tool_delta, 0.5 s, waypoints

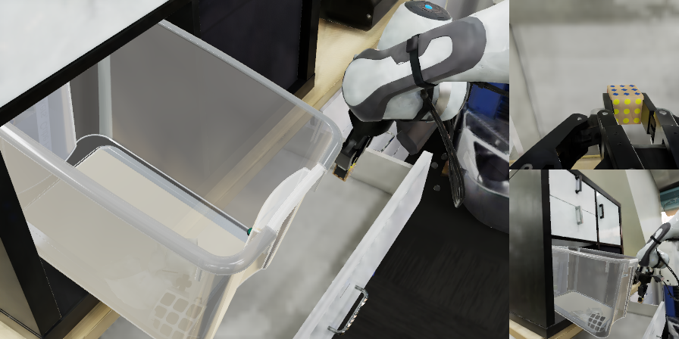R 167 767 840, -24 97 7, -55 -7 -83, 29. Camera 784, 0 68 73, 100 0 0

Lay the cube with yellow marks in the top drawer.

R522487629500497499471
